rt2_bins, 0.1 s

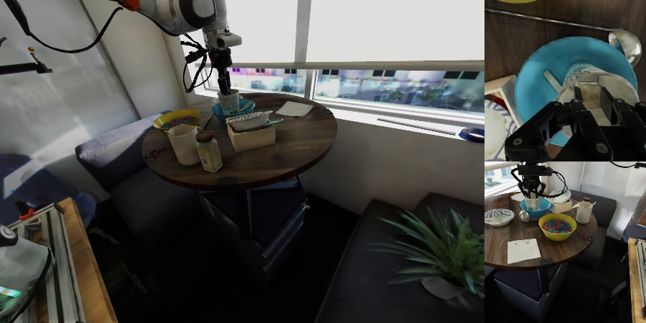R 726 9 94, 0 0 -100, 76 65 0, 29. Camera 278 -525 301, 53 59 -60, 68 -72 -11

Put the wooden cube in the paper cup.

0 128 128 128 128 128 128 134
